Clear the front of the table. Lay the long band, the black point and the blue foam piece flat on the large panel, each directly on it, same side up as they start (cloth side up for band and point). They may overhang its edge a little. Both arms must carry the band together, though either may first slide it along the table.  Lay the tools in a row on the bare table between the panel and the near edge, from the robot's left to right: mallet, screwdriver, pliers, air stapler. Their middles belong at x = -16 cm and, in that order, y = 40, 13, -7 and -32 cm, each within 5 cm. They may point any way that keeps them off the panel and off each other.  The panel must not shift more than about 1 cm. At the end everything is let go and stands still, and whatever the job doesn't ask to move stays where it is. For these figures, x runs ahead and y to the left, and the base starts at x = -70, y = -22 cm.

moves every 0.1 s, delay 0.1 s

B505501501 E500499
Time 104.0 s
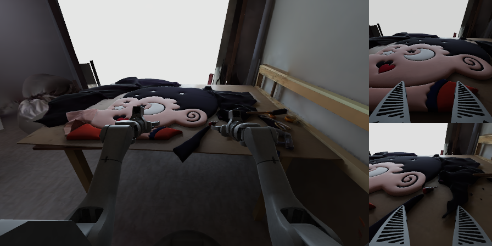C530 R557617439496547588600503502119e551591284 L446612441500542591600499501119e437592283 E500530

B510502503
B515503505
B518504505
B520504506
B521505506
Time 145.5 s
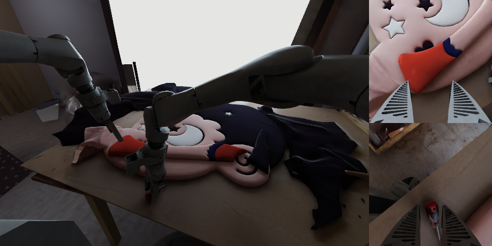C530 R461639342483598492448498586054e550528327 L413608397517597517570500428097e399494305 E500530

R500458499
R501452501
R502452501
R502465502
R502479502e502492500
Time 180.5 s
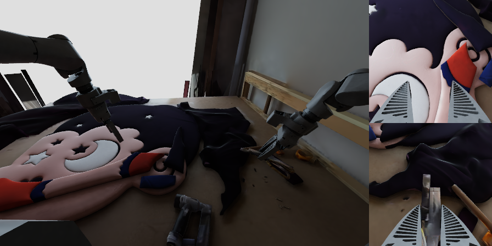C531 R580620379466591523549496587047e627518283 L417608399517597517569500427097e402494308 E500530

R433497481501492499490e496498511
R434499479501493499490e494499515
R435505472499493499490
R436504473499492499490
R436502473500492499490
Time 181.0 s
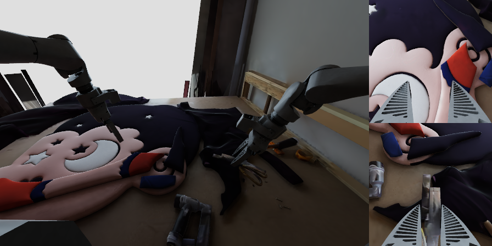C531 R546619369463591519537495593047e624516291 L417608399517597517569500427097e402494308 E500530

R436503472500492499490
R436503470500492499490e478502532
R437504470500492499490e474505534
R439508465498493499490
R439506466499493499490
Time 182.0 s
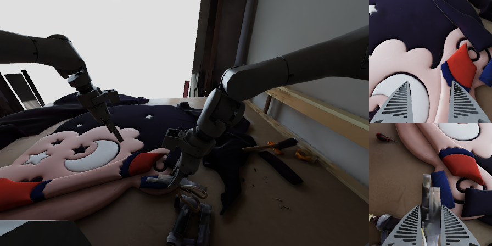C531 R481618340460591510515495599047e590516322 L417608399517597517569500427098e402494308 E500530

R439504463500493499490
R438503465500493500490
R437505465500493500490
R438517464500493500490e436526503
R438528463501493500490e437536497
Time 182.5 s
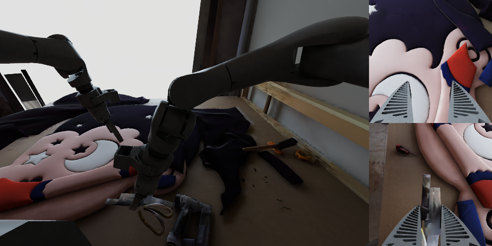C531 R454621324460591506505496600047e565520328 L417608399517597517569500427098e402494308 E500530

R451537466500494499490
R458536471500495500490
R473528481
R484519488
R493512497
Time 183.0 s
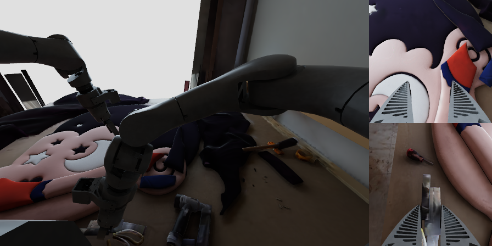C531 R434636311460592503497496600046e543534325 L417608399517597517569500427098e402494308 E500530

R496508500
R497504500500500500522e499509498
R498501501501500500522e500507498
R500500501501499500521
R500500502501499500505
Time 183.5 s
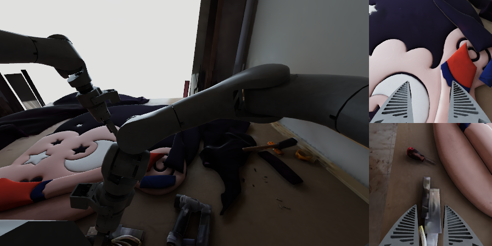C531 R433638311460591503497496600064e542537325 L417608399517597517569500427097e402494308 E500530

hold
hold
hold
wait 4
R500495500
R500490500
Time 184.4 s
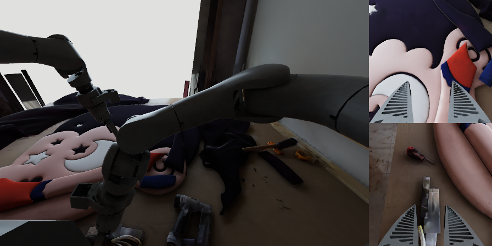C531 R433638311460591503496495600067e542537325 L417608399517597517569500427098e402494308 E500530

R504476502500502500500
R509465506500503500500
R522461517500508500506
R535462525499513500506e535486509
R548475534499518500500e549495508
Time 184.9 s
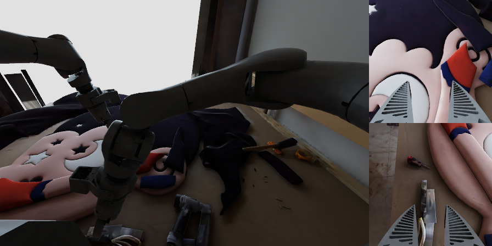C531 R440621315459591506507497600071e551531327 L417608399517597517569500427098e402494308 E500530

R556489538499522500500
R558496539498524501500
R558499539498524501500
R559500539499524501500
R559499538499524502500
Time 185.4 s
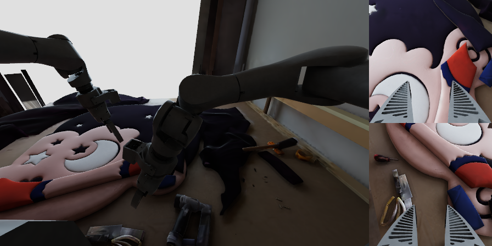C531 R468619333464591519544499590071e578529326 L417608399517597517569500427098e402494308 E500530

R560499537499524502500e557491481
R561500536498525502500e553489478
R559496539500525503500
R560497538500525503500
R561499535499525502500
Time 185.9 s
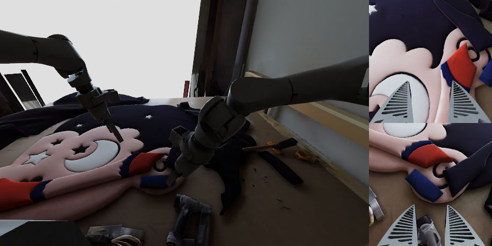C531 R497619351471590531576502565071e602528315 L417608399517597517569500427098e402494308 E500530

R561500535499525502500e536494470
R561500534500525503500e533494469
R559495536502524503500
R560497534501525503500
R561499533501525503500
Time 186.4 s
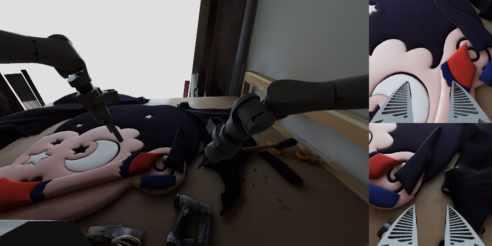C531 R527619368482589541595505529071e617528301 L417608399517597517569500427098e402494308 E500530

R563500533501525503500
R564501531501526502500
R565502530502526502500e511499482
R563502529502526502500e508497485
R562495534503526502500
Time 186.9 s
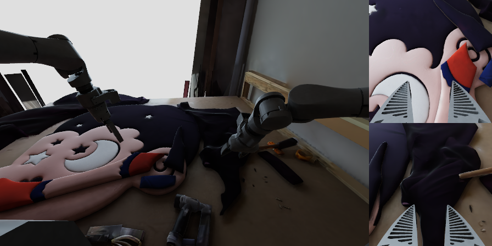C531 R557619384499588548599509487071e624530291 L417608399517597517569500427098e402494308 E500530

R564498532503525501500
R564501529503525501500
R564502527503526501500
R564502527503526501500
R563502526503526500500e495495511
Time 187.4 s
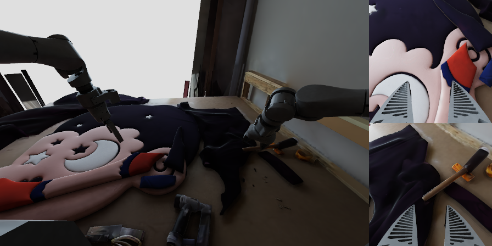C531 R586618398517585550586512451071e624530290 L417608399517597517569500427098e402494308 E500530

R564502525503526499500e492494515
R563495530505525499500
R563497528504525499500
R563501524503526498500
R560502522503524498500
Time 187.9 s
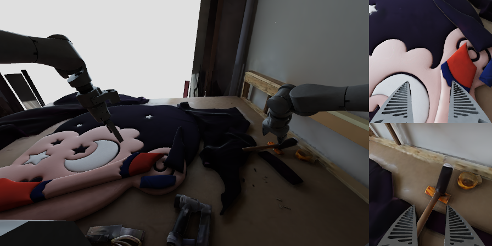C531 R618618412539582543557515420071e619530298 L417608399517597517569500427098e402494308 E500530

R556501521503523497500
R541502515502517498500
R527503510501512498500
R514509504500506499500
R504515500
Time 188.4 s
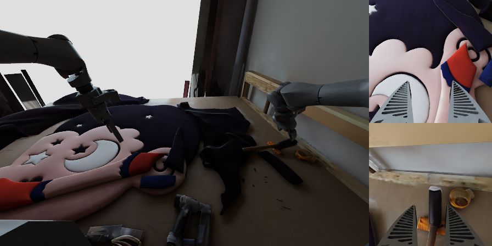C531 R640618420553578532532517407071e610533309 L417608399517597517569500427098e402494308 E500530

R500512498
R499505498e498497502
Re499496502
R500497502
R500498502
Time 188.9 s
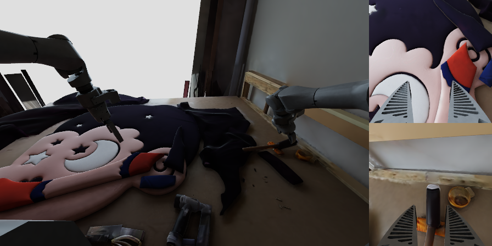C531 R640622419553579531532516406071e608534310 L417608399517597517569500427098e402494308 E500530

hold
hold
hold
hold
R500509499
R499518498500501500500
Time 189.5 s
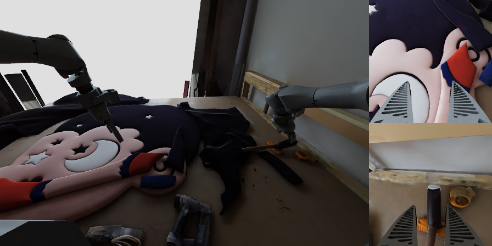C531 R640622420553578532531517406071e607535311 L417608399517597517569500427098e402494308 E500530

R499527497
R499530498
R499525498
R498519498
R498512499
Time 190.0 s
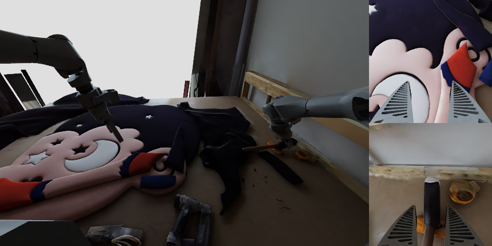C531 R640632420554578531530517406071e605540311 L417608399517597517569500427098e402494308 E500530

R499508499
R499504499500500501460
R499502499500500501460
R499502499500500500460
R498502500500500500460
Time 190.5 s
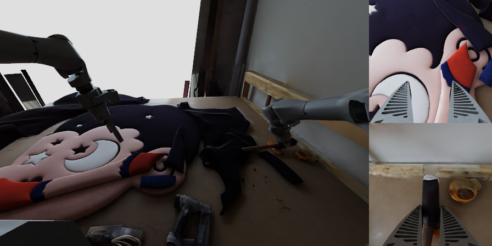C531 R640635419553579531530517406041e604541312 L417608399517597517569500427098e402494308 E500530

R499501499500500500460
R499501499499500500460
R499501499
R499501499
hold
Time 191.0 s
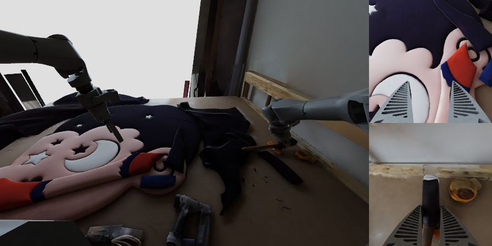C531 R640635420554578531530517406041e604541312 L417608399517597517569500427098e402494308 E500530

hold
R499497499
R499492499
R500477500
R502463502
R503455504
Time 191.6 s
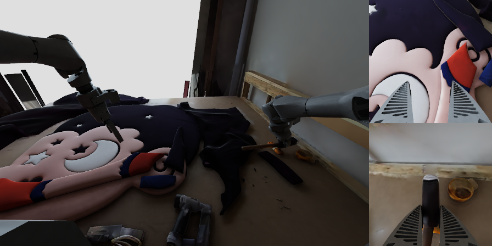C531 R639631418553579530530515406041e605539311 L417608399517597517569500427098e402494308 E500530

R503454504
R504466504
R504478504
R502489502
R501494502
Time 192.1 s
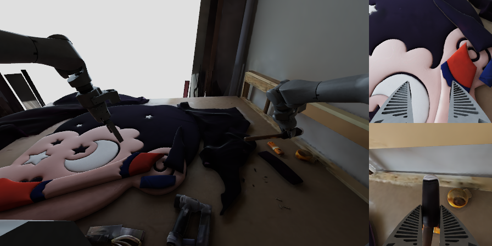C531 R640616419553579530530516406041e609531310 L417608399517597517569500427098e402494308 E500530

R501497501
R501497501
R501497501
R501497501
R501498500
hold
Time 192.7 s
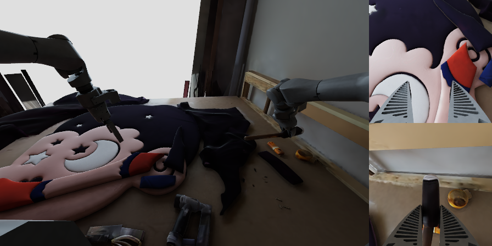C531 R640615419553579531530516406041e608530311 L417608399517597517569500427098e402494307 E500530

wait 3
B502504506
B502509512
B503514517
B503519519
B503521520
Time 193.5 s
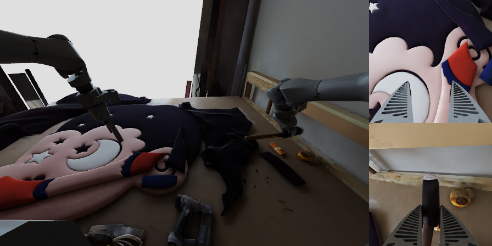C531 R639615420553579531530516406041e608530311 L416608399517597517569500428098e401494307 E500530

B503522519
B502522519
B502522520
B502522520
B503522520
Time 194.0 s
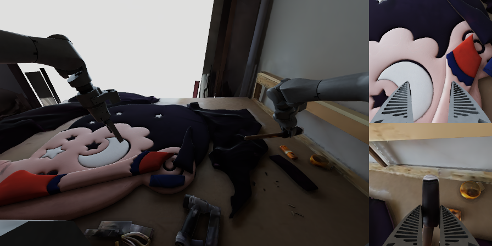C530 R636616418553579531530516406041e605530309 L413608397517597517569500428098e398494305 E500530

B503522520
B503522519
B503522519
B503522519
B503522520
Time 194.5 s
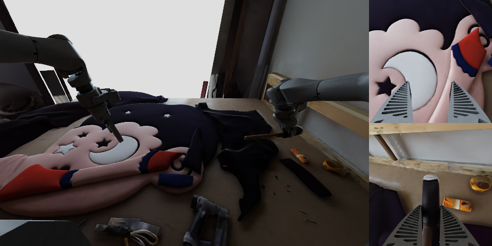C530 R640614420553579531531516406041e611528311 L418606396517597517570500428098e404493305 E500530

B503522520
B503522520
B503522520
B503522520
B503521520
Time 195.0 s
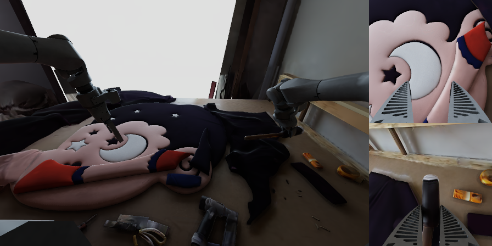C530 R639613419553579531530516406041e608528310 L416606399517597517569500427098e401492307 E500530

B503521519
B502521519
B502521519
B503522520
B503522520
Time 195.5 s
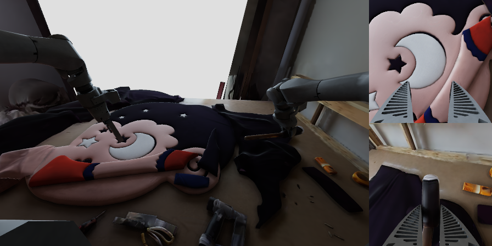C530 R639612419553579531530516406041e608527310 L416605397517597517569500428098e401491306 E500530

B503522520
B503522520
B503522520
B503522520
B503522519
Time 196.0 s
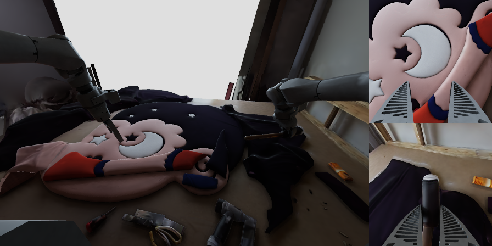C530 R641616421553579532532516407041e612531311 L419609396517597517570500429098e405495304 E500530

B502521519
B502521519
B502521519
B502522520
B501522520
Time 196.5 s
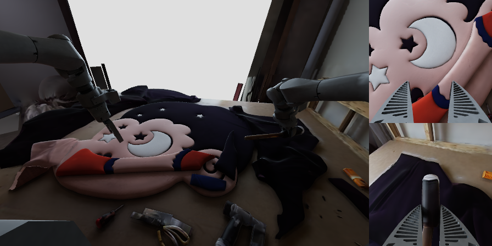C530 R640613420553579531531516406041e610528311 L418606398517597517569500428098e403492307 E500530

B501522520
B501522520
B500522520
B500522520
B500522520
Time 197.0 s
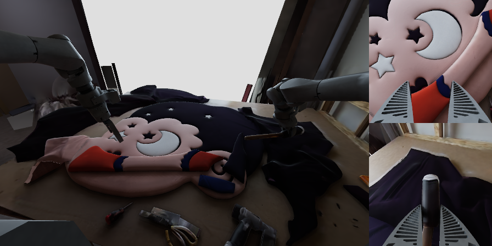C530 R640610421553579532532516407041e611524311 L418602395517597517570500429098e404489304 E500530

B500522519
B500522519
B500522519
B500522520
B500522520
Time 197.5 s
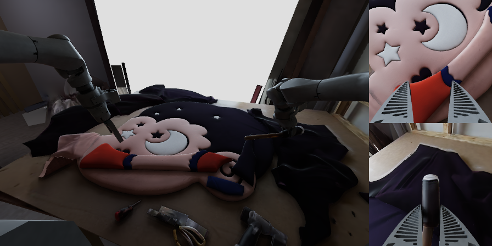C531 R637615419553579531531516406041e607529310 L415607396517597517570500428098e400493304 E500530

B500522520
B500522520
B500522519
B500522519
B500522520
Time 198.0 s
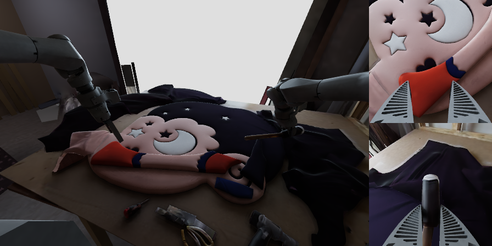C531 R642613414554579530530516406041e611527305 L420605394517597517569500427098e404491303 E500530

B500522520
B500522520
B501522520
B501522519
B501522519
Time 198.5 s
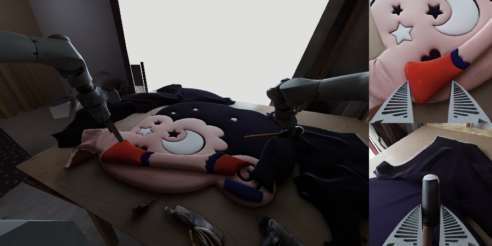C530 R638614421553579531531516406041e609528311 L416606397517597517570500428098e402492305 E500530

B500523519
B500523520
B500523520
B500522520
B500522520
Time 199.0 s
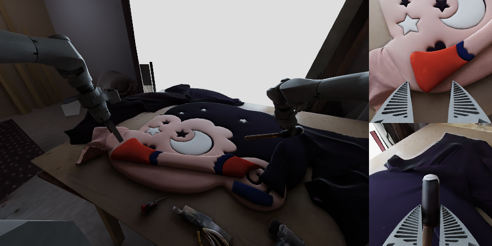C530 R640615419553579531531516406041e610529310 L418607397517597517569500428098e403494305 E500530

B500522519
B501522519
B501522519
B501522520
B501522520
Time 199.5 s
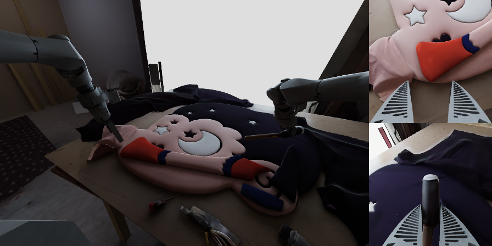C531 R640615418553579531531516406041e610529308 L418607395517597517569500428098e403494304 E500530

B500522520
B500523520
B500523520
B500523520
B501523520
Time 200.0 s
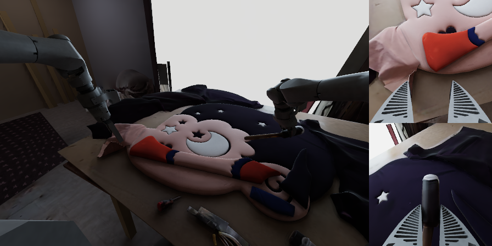C530 R639615421553579531531516406041e609529312 L417607399517597517569500428098e402494308 E500530

B501522519
B501522519
B501522519
B501522520
B501522520
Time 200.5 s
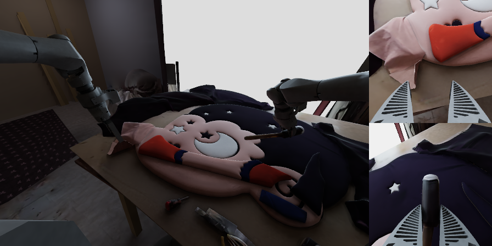C531 R638617417553579531531516406041e609531308 L416609393517597517570500428098e402496302 E500530

B501522520
B500522520
B500523520
B500523519
B501523519
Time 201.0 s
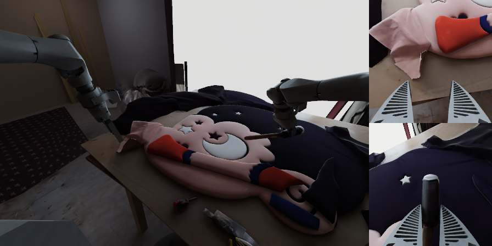C530 R637609424553579531530516406041e606523315 L414601402517597517569500428098e400488311 E500530

B501523519
B501522519
B501522520
B501522520
B501517514
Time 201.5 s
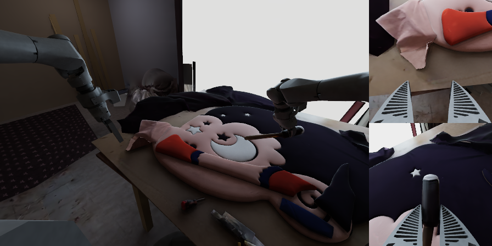C530 R638612419553579531531516406041e608527309 L416604396517597517569500428098e402491305 E500530

B500512508
B500508504
hold
hold
hold
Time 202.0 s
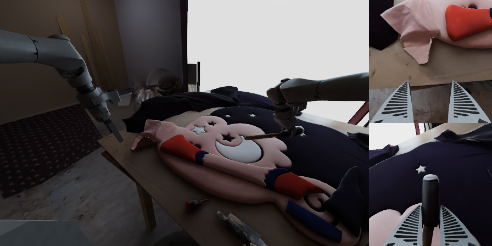C530 R639612420553579531531516406041e610526311 L417605398517597517569500428098e403491307 E500530

hold
R500495500
R500490500
R494480501501498501490
R489473502501497501490
R475479501500493501490
R460487503500488500490
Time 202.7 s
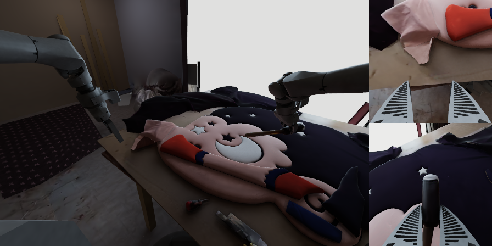C530 R635604420551579533535516408041e612520309 L417605398517597517569500428098e403491307 E500530

R445495500500483500490
R438498499501480500490
R433498498501478501490
R432498497501478501490
R431499496500478500490
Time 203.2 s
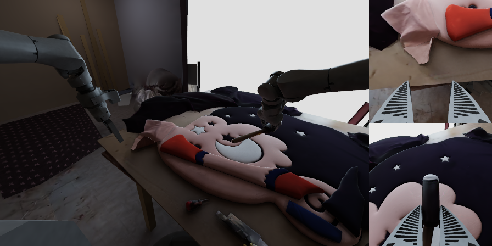C530 R605603419537579549564517425041e615515306 L417605398517597517569500428098e403491307 E500530

R431500495500478500490
R431500494500477500490
R430500492499476500490e497487502
R431500491499476500490e495486504
R429497493500476500490
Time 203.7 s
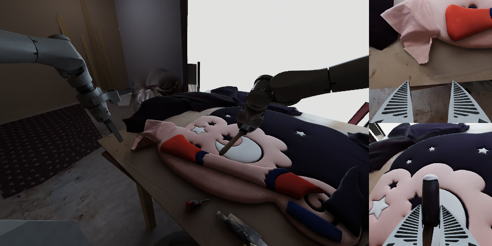C530 R574604416518579559586517452041e615511305 L417605398517597517569500428098e403491307 E500530

R430498492500476500490
R430501489500476500490
R430499488500475500490
R430500487500475500490
R430499487500475500490
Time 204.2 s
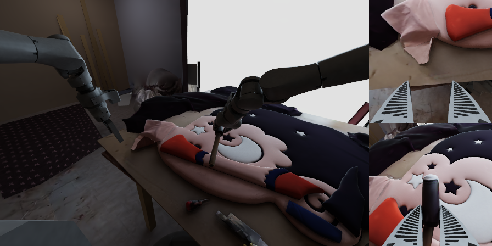C530 R540603412492579561598517491041e611508309 L417605398517597517569500428098e403491307 E500530

R431500487500476500490
R432502485499476499490e482507516
R433503484499475499490e480510516
R435507481499475500490
R436507480499475500490
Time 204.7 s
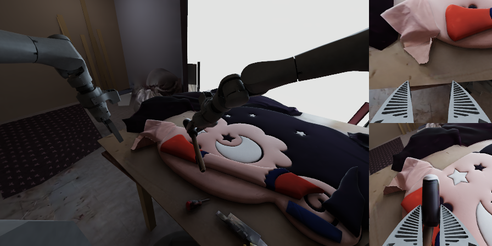C530 R505602406467578553593517534041e601508317 L417605398517597517569500428098e403491307 E500530

R434503481499475499490
R434503481499475499490
R433503480499474499490e459514518
R434504479499474499490e455518517
R439513477498476499490
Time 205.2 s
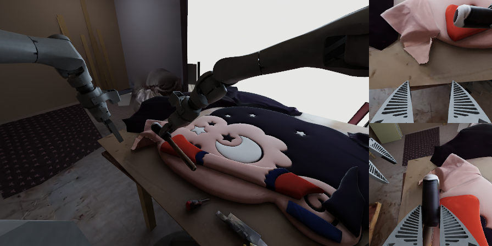C530 R469601396445578531565516574041e581511325 L417605398517597517569500428098e403491307 E500530

R440516477499477499490
R452525482499482500490
R465537486499487500490
R482545491499494500490e478537500
R489545494e488538498
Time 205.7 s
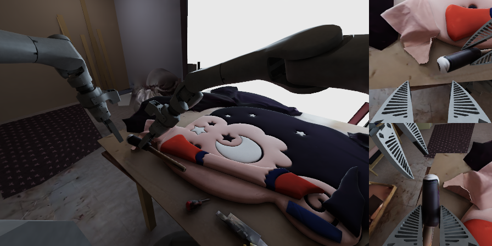C530 R449614390440579515542515589041e563521329 L417605398517597517569500428098e403491307 E500530

R496541496
R498535497
R498525497
R498518497
R498511498
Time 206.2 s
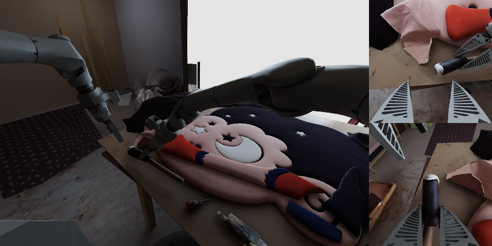C530 R448628389440579515543516589041e560532328 L417605398517597517569500428098e403491307 E500530

R499508498
R499504499499499500522
R499502499499499500522
R499502499500500500521
R501503497500500500505
